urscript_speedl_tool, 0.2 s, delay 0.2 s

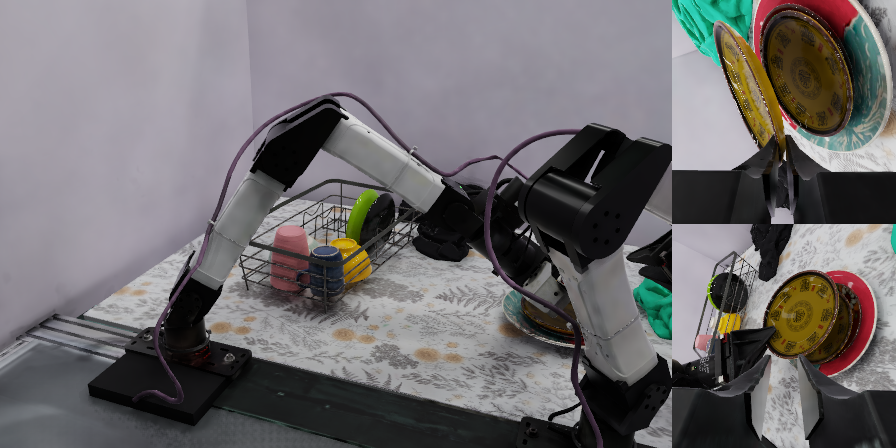R 456 398 826, -14 26 95, 66 75 -11, 26. L 345 475 916, 75 63 18, -62 77 -15, 6. Camera 579, 0 38 92, 100 0 0

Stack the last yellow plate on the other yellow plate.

speedl(in_tool([0.000, 0.000, 0.000, 0.00, 0.00, 0.00]), a=5) # right
rq_move(181) # right
speedl(in_tool([0.000, 0.023, 0.027, 0.03, 0.01, -0.03]), a=5) # left
rq_move(255) # left
